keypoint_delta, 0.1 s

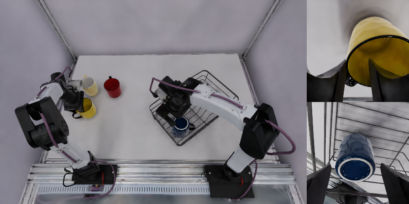R 88 725 340, -17 98 14, 63 0 77, 86. L -417 796 420, 1 97 25, 100 -1 1, 36. Camera 858, -2 86 50, 100 3 0

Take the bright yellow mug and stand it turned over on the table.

R503520497499499501500499500 L496478512488498516497494516
